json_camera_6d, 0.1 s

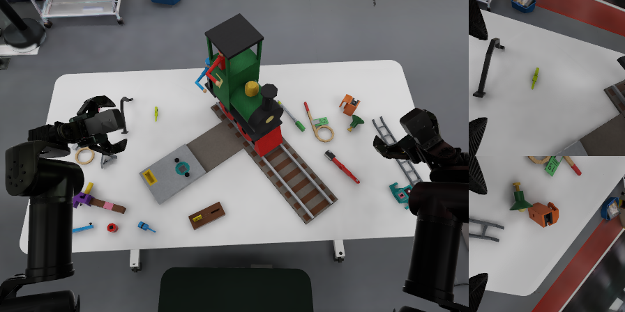R 444 -93 873, -10 -47 88, 77 -60 -23, 95. L -321 -98 879, 26 -23 94, 27 95 16, 95. Camera 856, -1 -39 -92
{"right": {"position": [0.444, -0.093, 0.873], "rotation": [-0.633, -0.653, -0.416, 0.768, -0.597, -0.230], "gripper": 0.095}, "left": {"position": [-0.321, -0.098, 0.879], "rotation": [0.927, -0.212, -0.310, 0.269, 0.950, 0.156], "gripper": 0.095}}

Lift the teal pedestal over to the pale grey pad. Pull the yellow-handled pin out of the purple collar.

{"right": {"position": [0.446, -0.083, 0.865], "rotation": [-0.617, -0.657, -0.433, 0.779, -0.590, -0.213], "gripper": 0.055}, "left": {"position": [-0.322, -0.097, 0.869], "rotation": [0.934, -0.173, -0.311, 0.229, 0.962, 0.151], "gripper": 0.055}}
